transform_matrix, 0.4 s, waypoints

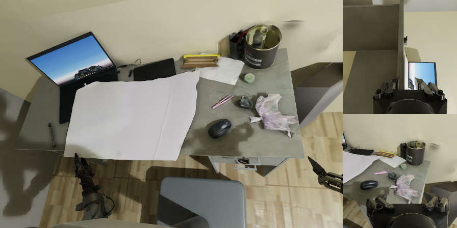R 300 -436 235, 74 33 -58, 41 -91 -1, 89. L 294 492 9, 82 57 0, 0 0 100, 39. Camera 157 -201 850, 37 27 -89, 9 -96 -26
right matrix: 0.536 0.406 0.740 0.300 0.231 -0.914 0.335 -0.436 0.812 -0.009 -0.583 0.235; gripper: 0.089
left matrix: -0.571 0.000 0.821 0.294 0.821 0.002 0.571 0.492 -0.002 1.000 -0.001 0.009; gripper: 0.039

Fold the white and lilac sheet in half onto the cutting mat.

left matrix: -0.571 -0.001 0.821 0.297 0.821 0.003 0.571 0.496 -0.003 1.000 -0.001 0.007; gripper: 0.032
